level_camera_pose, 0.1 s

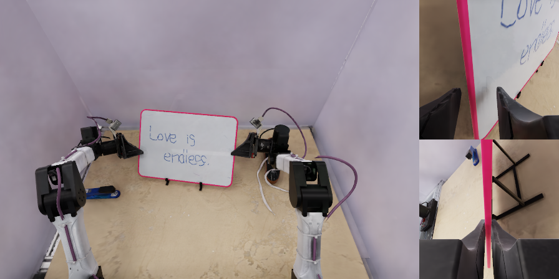R 94 734 553, -99 3 15, 13 69 72, 6. L -317 765 588, 87 24 44, 49 -57 -66, 41. Camera 876, -1 76 65, 100 1 0
R523683388401503515513569572006 L421691397587524544549443434041

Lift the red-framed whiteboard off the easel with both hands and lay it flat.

R523683388401503514513569571000 L421691398586524545550443434000
